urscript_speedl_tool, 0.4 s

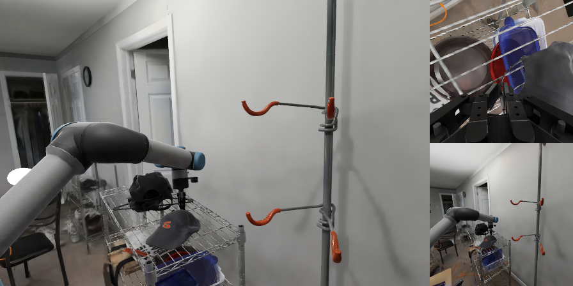R -169 476 1063, 5 97 -25, 19 -26 -95, 9. Camera 497, -1 15 99, 100 4 0

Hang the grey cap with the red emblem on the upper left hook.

speedl(in_tool([0.000, 0.013, -0.048, 0.00, 0.00, 0.00]), a=5)
rq_move(255)
